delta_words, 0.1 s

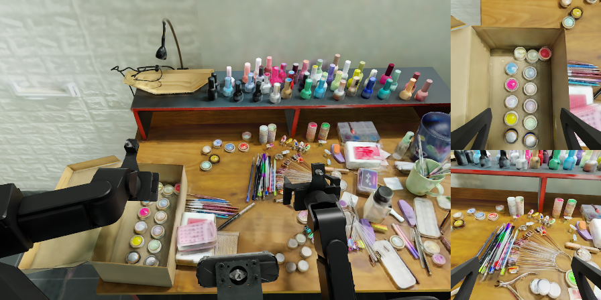R 202 696 507, -9 32 94, 99 -1 10, 99. L -228 653 452, 3 86 51, 100 0 -5, 74. Camera 855, -1 75 66, 100 2 0

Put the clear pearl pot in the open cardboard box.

R right 0 close 1 L left 1 up 1 near 6 tipaway 0 open 1
